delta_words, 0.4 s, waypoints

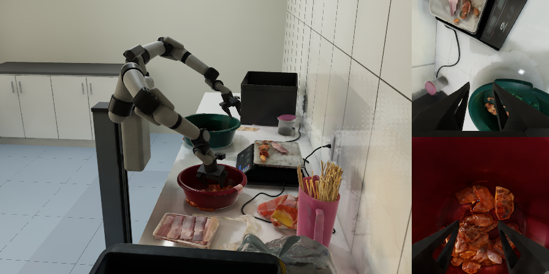R 34 798 1586, 14 96 25, 89 -1 -45, 75. L 155 638 2075, 39 92 -5, -89 36 -29, 44. Camera 847, 0 34 94, 100 0 0

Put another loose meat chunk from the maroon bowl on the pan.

R left 2 down 19 tipaway 0 open 2 L right 0 open 1
